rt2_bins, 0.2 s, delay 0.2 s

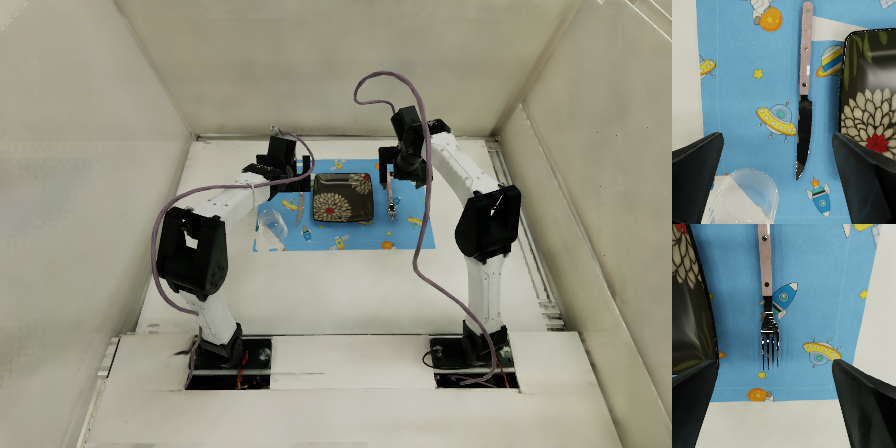R 455 -158 118, 35 -1 -94, 0 -100 1, 93. L 460 180 116, 71 1 -71, 0 -100 -1, 94. Camera -111 43 853, 50 -1 -86, -1 -100 0

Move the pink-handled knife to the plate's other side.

0 128 128 128 128 128 128 0 128 127 128 128 127 128 0
